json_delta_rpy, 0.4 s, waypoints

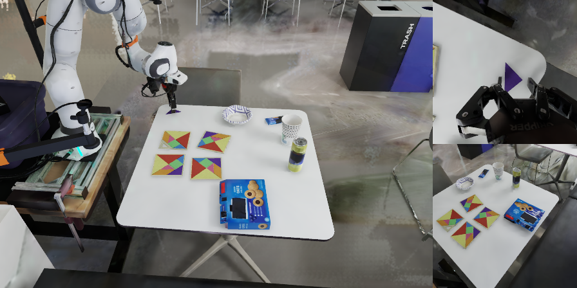R 316 332 18, 0 0 -100, -36 93 0, 61. Camera 650 -979 920, -6 76 -65, 100 8 0

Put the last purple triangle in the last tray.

{"arm": {"position": {"x": 0.0, "y": -1.5, "z": -5.8}, "rotation": {"roll": -0.1, "pitch": 0.0, "yaw": 0.0}}}
